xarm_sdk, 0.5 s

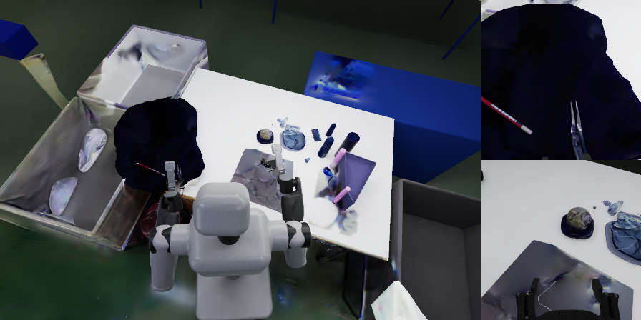R 466 -219 169, 80 13 -59, 14 -99 -2, 70. L 387 289 104, 70 16 -70, 15 -99 -7, 48. Camera -184 -16 1363, 48 -3 -88, -4 -100 2
right.set_servo_cartesian([465.8, -218.5, 168.7, -178.0, -54.0, 6.7])
right.set_gripper_position(850)
left.set_servo_cartesian([387.3, 288.8, 103.9, -174.2, -45.4, 4.7])
left.set_gripper_position(581)

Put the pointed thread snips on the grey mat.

left.set_servo_cartesian([426.0, 271.7, 73.8, -172.7, -43.1, 11.3])
left.set_gripper_position(513)
